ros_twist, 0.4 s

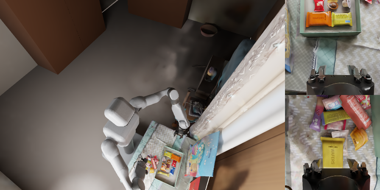R 282 -168 25, 9 0 -100, 100 -4 9, 70. L 461 301 130, 0 -20 -98, -100 -8 2, 56. Camera 367 -347 1858, -25 47 -84, 88 47 0

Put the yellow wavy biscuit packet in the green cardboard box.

right_twist: {linear: {x: 0.000, y: 0.001, z: -0.008}, angular: {x: 0.00, y: 0.01, z: 0.01}}
right_gripper: {position: 0.061}
left_twist: {linear: {x: 0.000, y: 0.000, z: 0.000}, angular: {x: 0.00, y: 0.00, z: 0.00}}
left_gripper: {position: 0.057}
